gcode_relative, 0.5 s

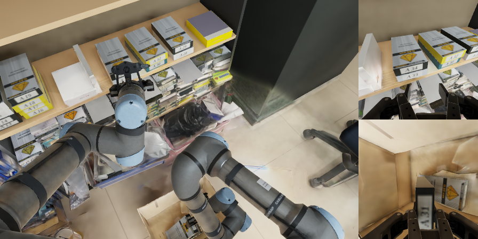R 222 -56 190, -27 51 -82, 38 -73 -57, 30. L 578 163 870, 80 16 -58, 19 -98 0, 60. Camera 2 -1 1538, 54 0 -84, 0 -100 0

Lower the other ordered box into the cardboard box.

T1 G91 G1 X-0.1 Y-0.9 Z-0.9 A0.1 B0.0 C0.0 S69.7
T2 G91 G1 X0.0 Y0.0 Z0.0 A0.0 B0.0 C0.0 S60.6
